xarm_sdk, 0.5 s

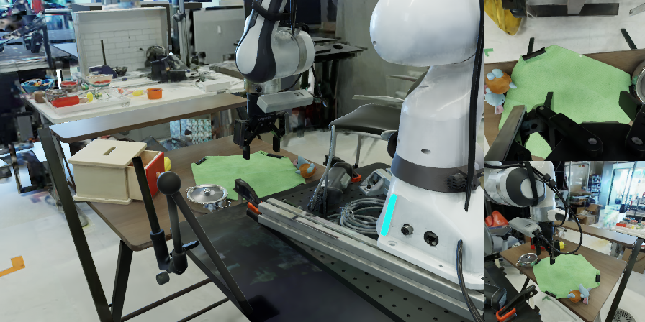R 485 -2 101, 1 -1 -100, -4 100 -1, 89. Camera -417 594 531, 79 -47 -38, -51 -86 -1
arm.set_servo_cartesian([485.1, -1.7, 100.8, -179.4, 0.6, -177.9])
arm.set_gripper_position(850)

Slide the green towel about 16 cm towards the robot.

arm.set_servo_cartesian([473.0, 1.6, 106.8, -180.1, -0.2, -179.8])
